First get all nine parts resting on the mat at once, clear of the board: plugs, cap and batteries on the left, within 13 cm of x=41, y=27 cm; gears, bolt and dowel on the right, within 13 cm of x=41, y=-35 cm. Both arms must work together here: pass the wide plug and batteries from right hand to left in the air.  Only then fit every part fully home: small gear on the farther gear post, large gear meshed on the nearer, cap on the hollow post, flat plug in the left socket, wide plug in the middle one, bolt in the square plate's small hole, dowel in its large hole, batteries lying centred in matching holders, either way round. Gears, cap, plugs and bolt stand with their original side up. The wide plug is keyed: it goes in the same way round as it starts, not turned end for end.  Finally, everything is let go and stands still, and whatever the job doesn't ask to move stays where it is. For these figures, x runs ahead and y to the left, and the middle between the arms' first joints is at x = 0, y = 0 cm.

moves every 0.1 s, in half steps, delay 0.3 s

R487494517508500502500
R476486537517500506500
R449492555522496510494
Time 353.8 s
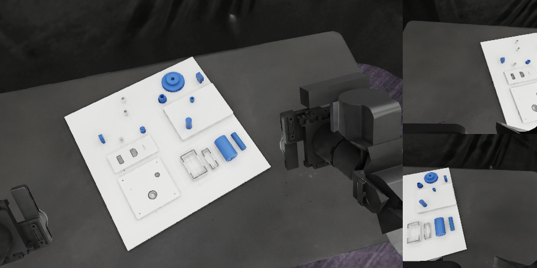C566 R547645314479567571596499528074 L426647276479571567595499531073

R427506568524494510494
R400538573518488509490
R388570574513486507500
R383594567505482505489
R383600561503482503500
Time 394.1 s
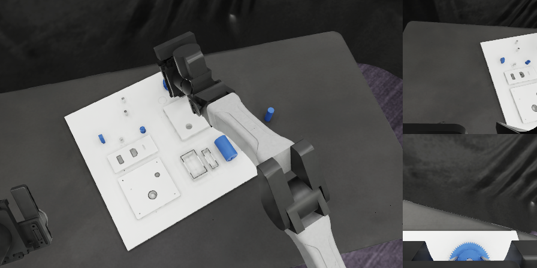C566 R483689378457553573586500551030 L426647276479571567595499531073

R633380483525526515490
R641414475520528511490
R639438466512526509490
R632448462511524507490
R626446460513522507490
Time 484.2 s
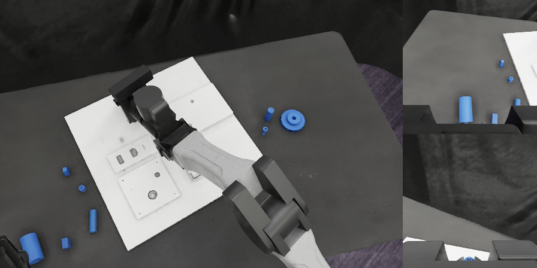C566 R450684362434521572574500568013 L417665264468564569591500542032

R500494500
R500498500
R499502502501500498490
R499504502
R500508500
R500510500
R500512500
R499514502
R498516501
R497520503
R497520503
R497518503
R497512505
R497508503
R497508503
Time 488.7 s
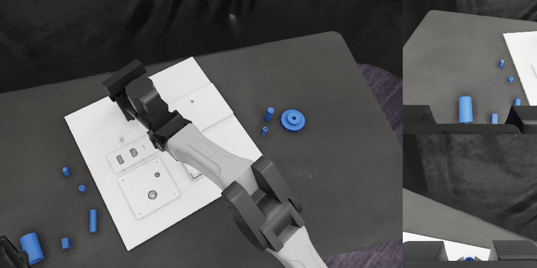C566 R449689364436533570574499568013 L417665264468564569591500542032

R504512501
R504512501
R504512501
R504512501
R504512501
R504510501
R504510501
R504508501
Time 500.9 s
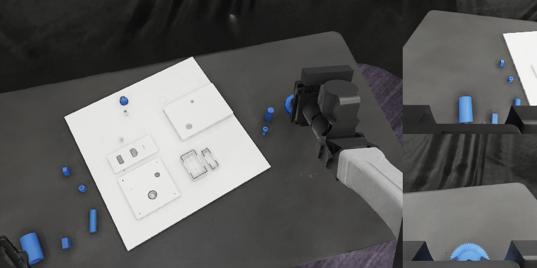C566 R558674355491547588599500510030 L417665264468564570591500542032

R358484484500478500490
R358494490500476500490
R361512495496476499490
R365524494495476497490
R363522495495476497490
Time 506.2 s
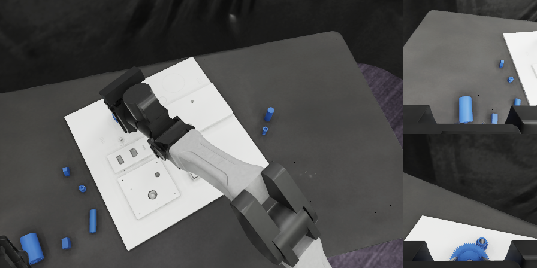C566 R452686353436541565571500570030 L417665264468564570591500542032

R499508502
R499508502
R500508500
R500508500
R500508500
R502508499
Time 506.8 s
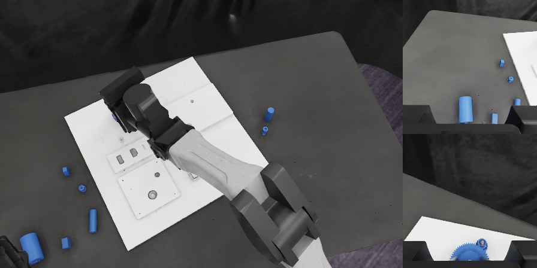C566 R451686353436541565571500570030 L417665264468564570591500542032

R502508499
R501508496
R501506496
R499500496
R499490496
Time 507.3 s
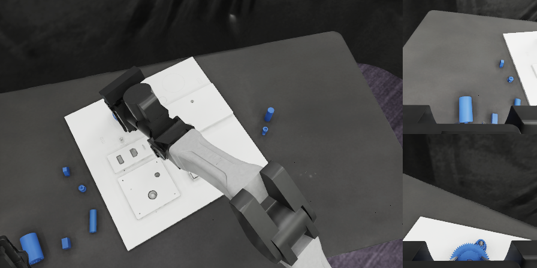C566 R452687354437541565572499570030 L417665264468564570591500542032

R501490496
R501490498
R501492498498500499490
R501494498495500497490
R500498500493500494490
R498502499491500494490
R498514499491502494490
R498524499489502493490
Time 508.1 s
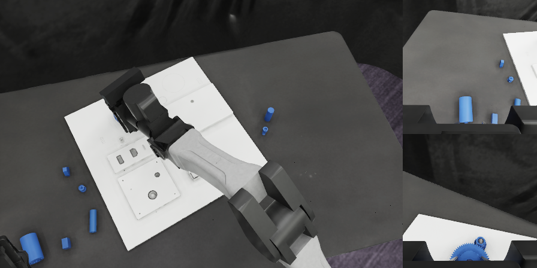C566 R452687354437543565572499570030 L417665264468564570591500542032

R500534500489502493490
R500538500491502494490
R500532500493502496490
R500524500
R500520500
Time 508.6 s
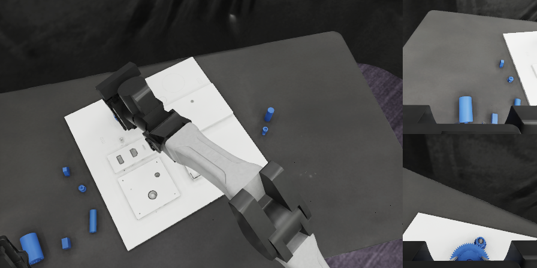C566 R452687354439549563571499570030 L417665264468564570591500542032

R500520500
R500520500
R500518500
R500518500
R500512500
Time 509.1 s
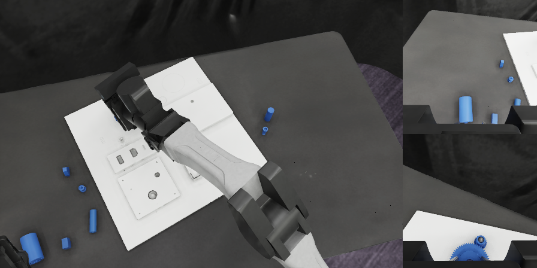C566 R452688354440550562571499570030 L417665264468564570591500542032

R500508500
hold
hold
hold
R500498500
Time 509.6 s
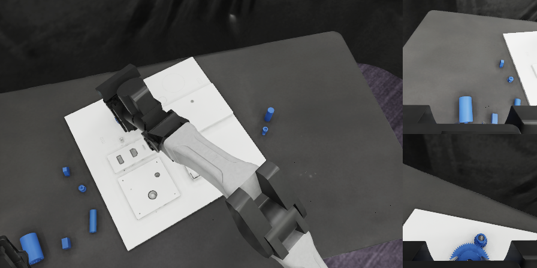C566 R452690354440551562572500569030 L417665264468564570591500542032

R500496500
R500496500500500500518
R500496500500500500518
R500496500500500500514
R498492501
R497488503
R497490503
R498490501
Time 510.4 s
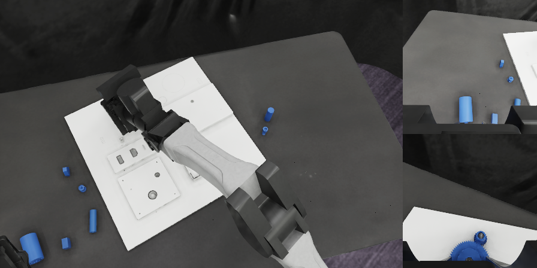C566 R452691354441552562572500569047 L417665264468564570591500542032

R498490501
R498490501
R498490501
R498478501
R498466501
R498448501
R498432501
R504422499
R511416497502502501500
R539402500506510508500
R563380504514516516500
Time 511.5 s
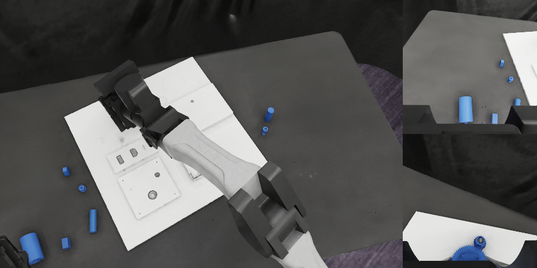C566 R451686355441551562572500569047 L417665264468564570591500542032

R602386498516522517495
R631390505520528518495
R650414504519530515500
R655438499514530510500
R651456490511528507496
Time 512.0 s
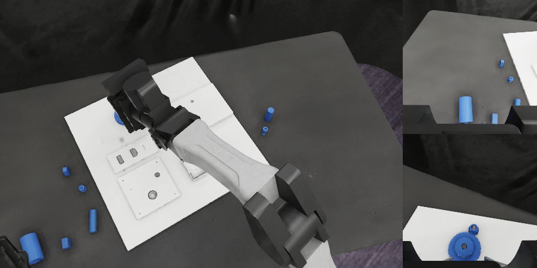C566 R464681350445554564576501565040 L417665264468564570591500542032

R647464482509526506500
R646466478509524504494
R646464480511524505500
R645462482511522505500
R643464481511520505500
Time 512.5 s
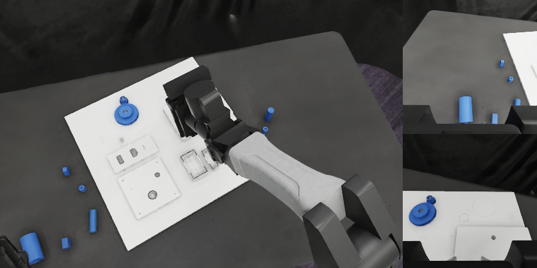C566 R500682344460558571587501549036 L417665264468564570591500542032

R642466479512520503495
R638472478512518503495
R618472483515514504500
R604470490518512503500
R562488491514506502500
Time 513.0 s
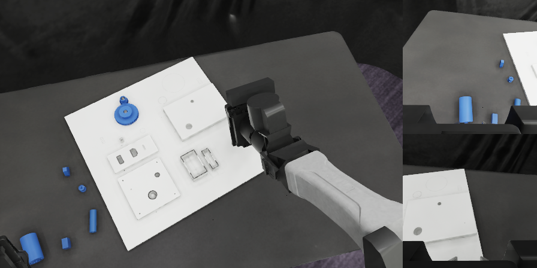C566 R528683340473560576595501533028 L417665264468564570591500542032

R530506489508500500500
R506502493508496500500
R495494495508494500500
R494488498510494501500
R494488498510494501500
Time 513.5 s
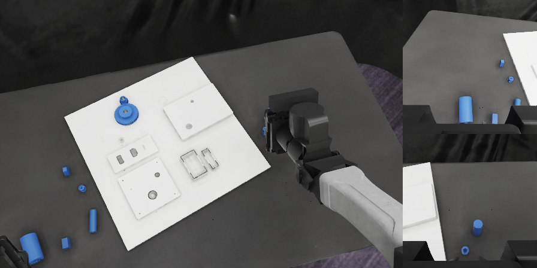C566 R543685337481560578597501523029 L417665264468564570591500542032

R495490497509494498500
R495490497507494498500
R495488497506494500500
R494484500506496500500
R494484500506496502500
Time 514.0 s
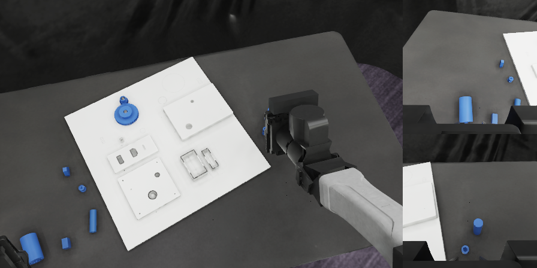C566 R543686337481559579597501523029 L417665264468564570591500542032

R496484501
R498490501
hold
R501504498
R501506498
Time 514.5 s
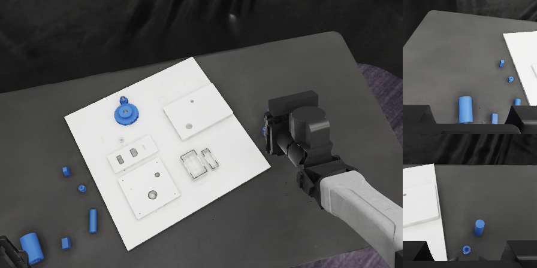C566 R543683338479556580597500526029 L417665264468564570591500542032

R501506498
R501506498
R501504498
R501506498
R501506498
R501504498
R501504498
R496506509500502500500
R493508521502500501500
R488516530
R489522536
R489514536
R489504536508502502500
R491496535510502503500
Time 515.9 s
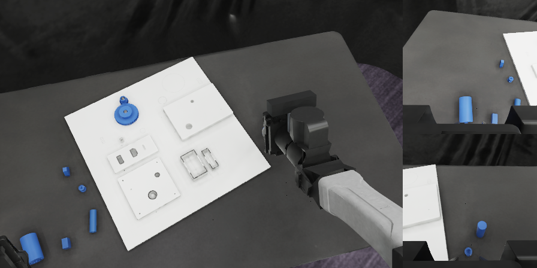C566 R542688338478558578596500527029 L417665264468564570591500542032

R493496533510502503500
R497502526506502502500
R498506522
R499510518502502501500
R500510516
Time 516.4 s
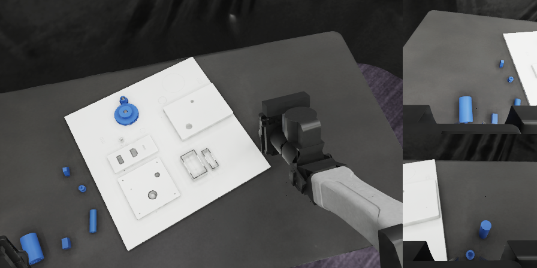C566 R541690340478557579596500527029 L417665264468564570591500542032

R500508515
R500504515
R500502515
R500504515
R501502513
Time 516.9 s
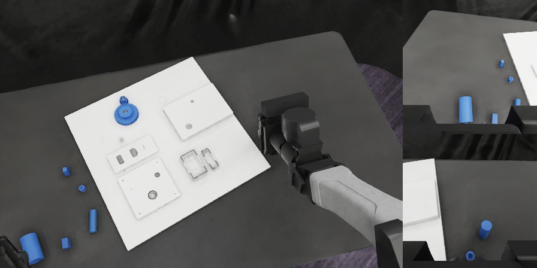C566 R541691340478557579596500527029 L417665264468564570591500542032

R501496513
R501490513
R501488511
R502494507
hold
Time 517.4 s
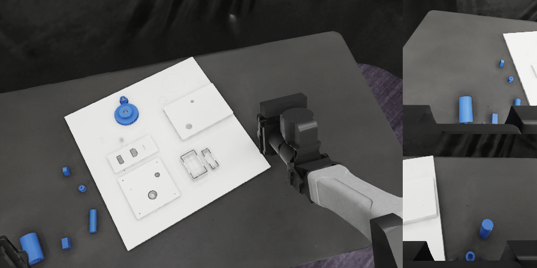C566 R540692341478557579596500527029 L417665264468564570591500542032

R502502499
R502502499
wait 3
R501502498498500499476
R501502498498500499476
R501502498498500499488
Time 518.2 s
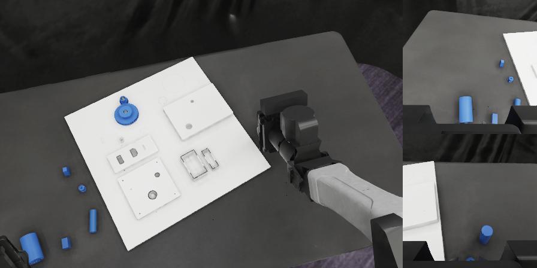C566 R540691342477556580596500527029 L417665264468564570591500542032

R501504498
R501504496
R501504496
R501492496
R501478496
R501458496
R499440496
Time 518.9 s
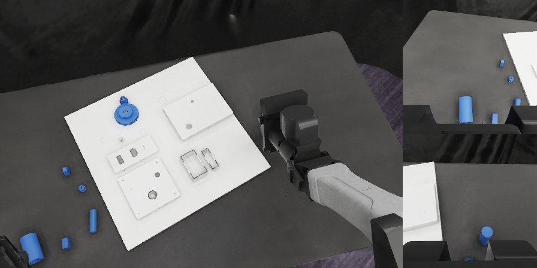C566 R540690342477556580596500527010 L417665264468564570591500542032

R494420490
R489404487504498499490
R448414468501488496490
R408436449493478494490
R370464427488468491490
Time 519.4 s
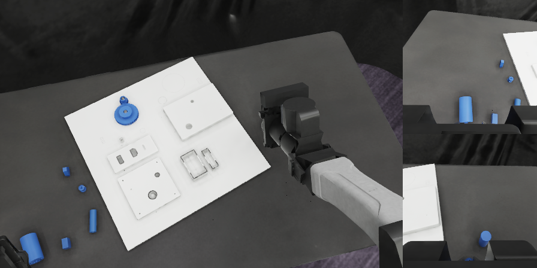C566 R540683343478557579596500527010 L417665264468564570591500542032

R359484416482464489490
R364492413482464489490
R366494418482464489490
R367502422480464489490
R366516420477464486490
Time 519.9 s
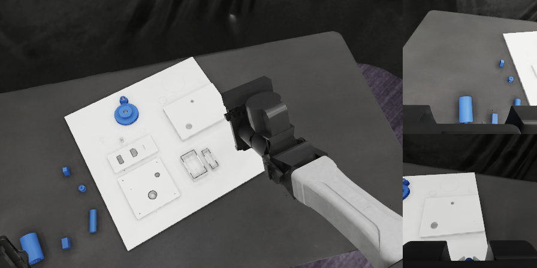C566 R514674333462561570587499548010 L417665264468564570591500542032

R369522414475464483490
R370520412477464484490
R391528433484470490490
R411538454491478496490
R455556476492488498490
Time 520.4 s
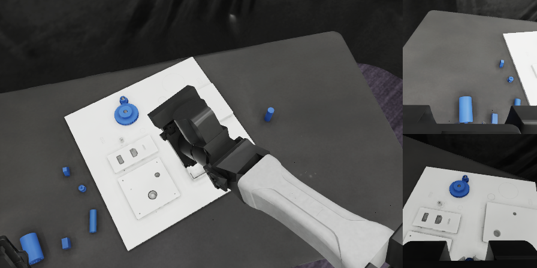C566 R480671319449568552570499571010 L417665264468564570591500542032

R480568489496496499490
R501562490495498497490
R509560482493498494490
R508546484493498494490
R504532486
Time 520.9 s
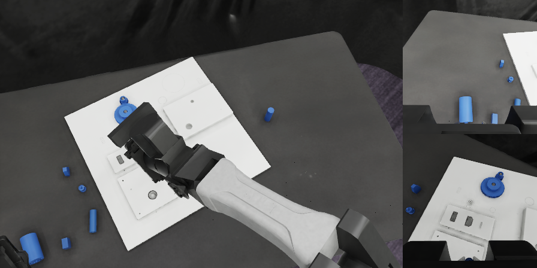C566 R473680315448573545565499576010 L417665264468564570591500542032

R501522488
R501520490
R501520490
R501520490
R501516490
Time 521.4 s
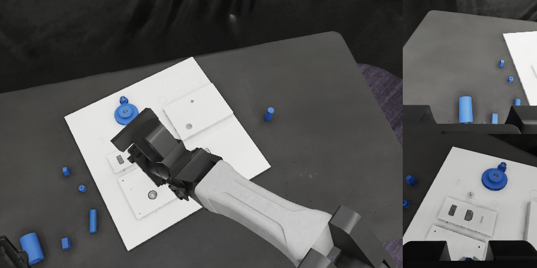C566 R474683314450574544565499576010 L417665264468564570591500542032

R498510493
R495504497
R492500498
R495500497
R497500497
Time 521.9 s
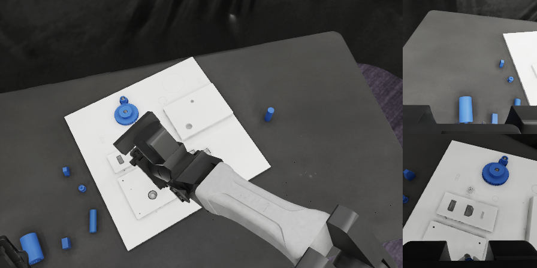C566 R475685313451575544565499576010 L417665264468564570591500542032

hold
hold
hold
R502504501
R502510499
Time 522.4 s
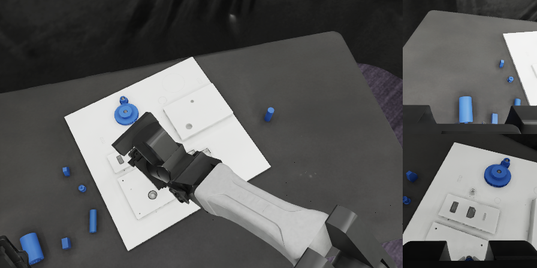C566 R474685313449575543565499576010 L417665264468564570591500542032

R502512499
R502514499
R500512500
R499508502
R498506501
R499508502
R498510501
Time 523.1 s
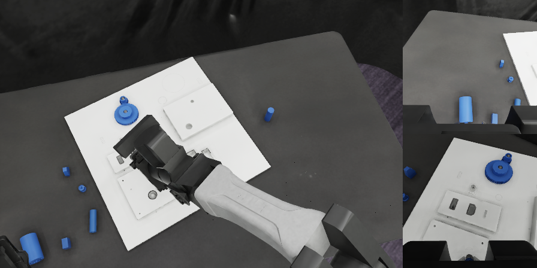C566 R474687312450575543565499576010 L417665264468564570591500542032

R498510501
R499510502
R502510499
R502510499
R505510497
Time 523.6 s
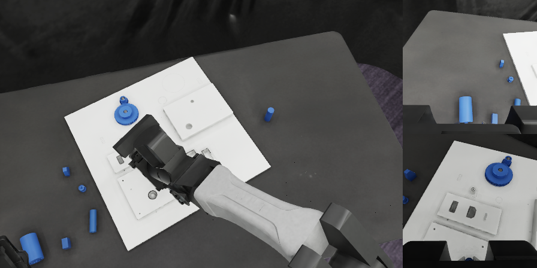C566 R473688313449574544565500576010 L417665264468564570591500542032

R505508497
R505506497
R505506497
R505504497
R505504497
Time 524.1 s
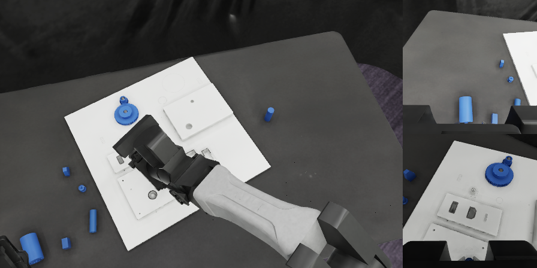C566 R473688313449574544565500576010 L417665264468564570591500542032

R505504497
R505504497
R505504497
R505504497
R505504497
R505504497
R505504497500500500490
R505504497501500502490
R505504497505500505490
R507504498506500508490
R507502498508502510490
R507502498508502510490
R507502498508502510490
R507502498508502510490
R509502498508502510490
R509500498508502510490
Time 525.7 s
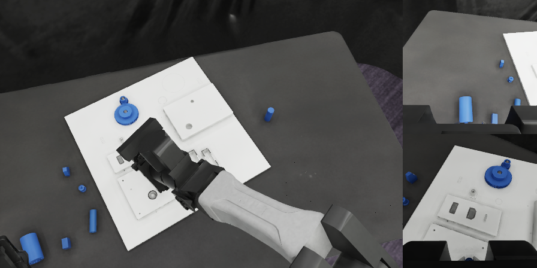C566 R474688313445569547565500576010 L417665264468564570591500542032

R509500498508502510490
R509500498508502510490
R509502498508502510490
R509504498508500510490
R509506498508500510490
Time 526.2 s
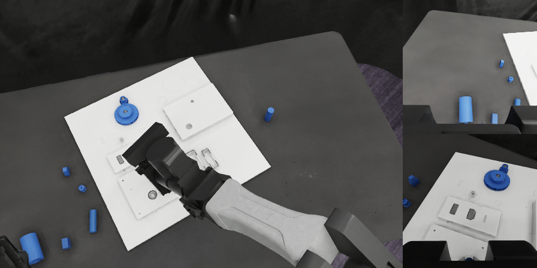C566 R474689313441563550565500576010 L417665264468564570591500542032

R509504498508500510490
R507504498504500507490
R507504498
R507504498
R507504498
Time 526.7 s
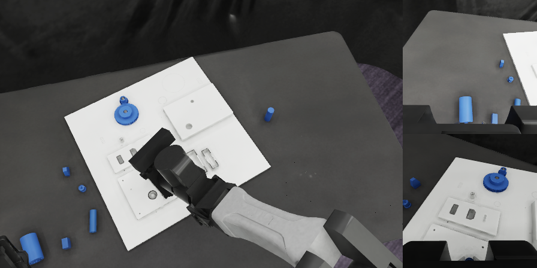C566 R474690313438557553565500576010 L417665264468564570591500542032

R507504498
R509504498
R509504498
R507504498
R507504498
R507504498
R507504498
R507504498
R507504498
R504502499
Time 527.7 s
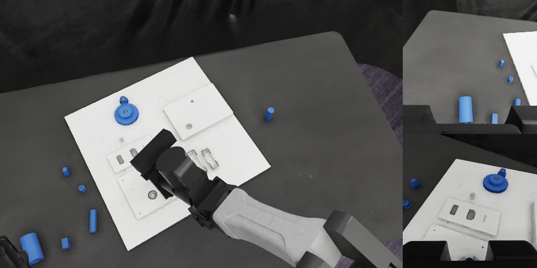C566 R474690313437557554565500576010 L417665264468564570591500542032

R504498499
R504498499500500500521
R502498499500500500521
R504498499500500500520
R499492504
R494484507503500505500
R494482509505500505500
